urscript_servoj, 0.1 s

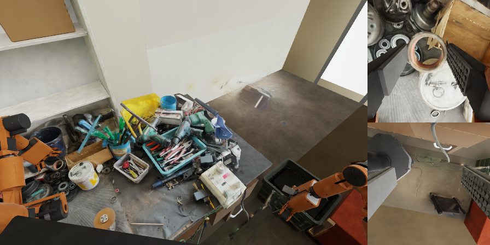R joints 121 -64 -99 -105 43 119 -31, 365 -319 173, 12 16 -98, 81 -59 0, 73. L joints -108 -77 62 -98 -9 109 -38, 431 668 156, 22 2 -98, 88 -43 19, 47. Torso joints 356. Base. Head 8 44. Camera 55 10 874, 72 10 -69, 14 -99 0
servoj([2.1115, -1.1208, -1.7300, -1.8299, 0.7523, 2.0789, -0.5407]) # right
rq_move(0) # right
servoj([-1.8906, -1.3360, 1.0869, -1.7072, -0.1532, 1.8954, -0.6606]) # left
rq_move(91) # left
set_torso([0.356])
set_base([0.000, 0.000, 0.0000])
set_head([0.1379, 0.7675])

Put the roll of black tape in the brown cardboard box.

servoj([-1.9561, -1.3578, 1.1579, -1.6151, -0.1148, 1.8454, -0.7087]) # left
rq_move(251) # left
set_base([0.000, 0.000, -0.0001])
set_head([0.1374, 0.7664])
